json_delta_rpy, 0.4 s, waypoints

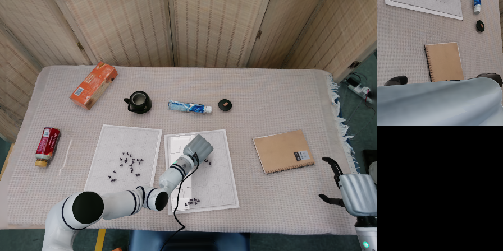R 332 -424 196, 49 42 -77, 85 -5 52, 103, tips -17 69 145, -20 159 147, -29 79 93, -42 84 75, -56 85 63. L 458 -59 28, -11 -16 -98, 74 -67 3, 16, tips 6 98 114, 25 117 142, 24 81 82, 39 86 72, 57 83 68. Camera 208 -20 875, 42 1 -91, -2 -100 -2

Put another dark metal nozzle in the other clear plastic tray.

{"right": {"middle": {"middle_x": 0.0, "middle_y": 0.0, "middle_z": -0.1}}, "left": {"position": {"x": -27.0, "y": 125.3, "z": 76.8}, "rotation": {"roll": -2.4, "pitch": 0.8, "yaw": 7.5}, "grip": 0.23, "thumb": {"thumb_x": -0.1, "thumb_y": 0.1, "thumb_z": -0.4}, "index": {"index_x": 0.0, "index_y": -0.5, "index_z": -0.2}}}
